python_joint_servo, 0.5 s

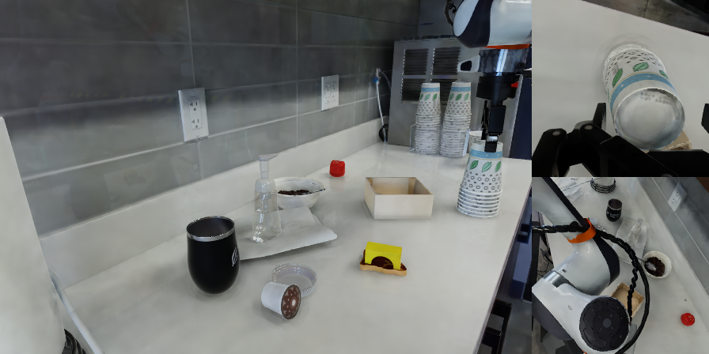R joints -17 6 -26 -130 5 135 -72, 383 -355 160, -1 1 -100, -44 90 2, 88. Camera 67 528 368, 76 -57 -31, -61 -79 -4
arm.servo_j([-0.295, 0.108, -0.455, -2.273, 0.079, 2.351, -1.256])
arm.gripper.move(0.088)

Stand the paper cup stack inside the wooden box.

arm.servo_j([-0.296, 0.129, -0.451, -2.277, 0.096, 2.390, -1.284])
arm.gripper.move(0.059)
